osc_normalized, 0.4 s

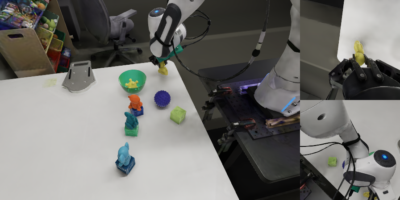R 362 -434 83, -17 -21 -96, 96 21 -21, 35. Camera 611 400 726, -14 -66 -74, -98 21 0

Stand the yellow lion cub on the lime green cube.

[0.020, 0.258, 0.101, 0.004, 0.000, 0.117, 1.00]
